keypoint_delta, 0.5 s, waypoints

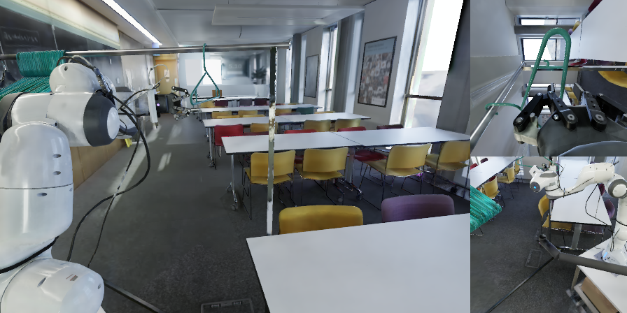R -153 89 1029, 100 -1 9, 1 100 0, 46. Camera 734, -1 29 96, 100 2 0

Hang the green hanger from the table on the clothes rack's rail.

R438498494500487497500515498
